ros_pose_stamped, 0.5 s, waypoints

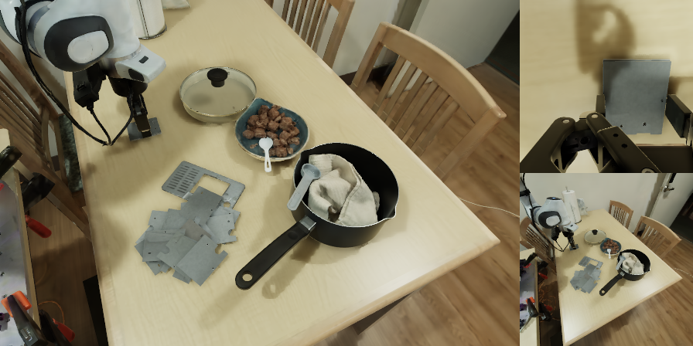R 364 252 16, 0 1 -100, 1 100 1, 60. Camera 372 -392 586, 27 55 -79, 92 -40 4
pose: {position: {x: 0.3636, y: 0.2518, z: 0.0156}, orientation: {x: -0.006, y: -1.000, z: -0.003, w: 0.000}}
gripper: {position: 0.0599}

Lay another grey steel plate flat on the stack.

pose: {position: {x: 0.3694, y: 0.2262, z: 0.0543}, orientation: {x: 0.035, y: -0.999, z: -0.002, w: -0.004}}
gripper: {position: 0.0878}
